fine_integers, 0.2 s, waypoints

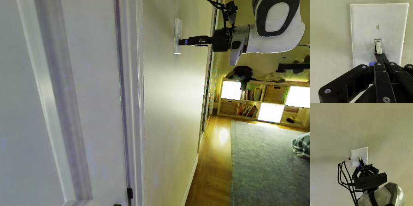R 735 -6 376, 96 29 -2, 29 -96 0, 0. Camera 390 532 338, 64 -71 -31, -74 -67 0
73496,-643,37629,-20798,-3039,-20471,2

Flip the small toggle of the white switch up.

71917,-901,38670,-20613,-3134,-20563,0
